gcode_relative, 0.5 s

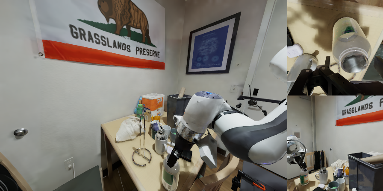R 425 258 151, 25 4 -97, -18 98 -1, 79. Camera 259 574 533, 77 -60 -21, -62 -79 1

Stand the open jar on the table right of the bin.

G91 G1 X0.0 Y-0.1 Z-1.4 A0.0 B0.0 C0.0 S78.2
